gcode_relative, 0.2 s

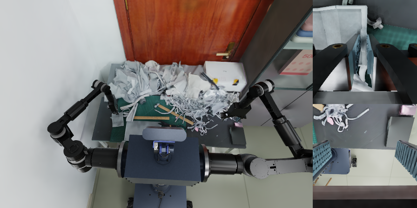R 323 -429 284, 0 1 -100, 3 -100 -1, 84. L 463 383 42, 0 0 -100, 99 16 0, 8. Camera -172 14 1360, 48 3 -87, 5 -100 -1

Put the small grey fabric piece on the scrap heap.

T2 G91 G1 X0.0 Y0.0 Z0.0 A0.0 B0.0 C0.0 S0.0
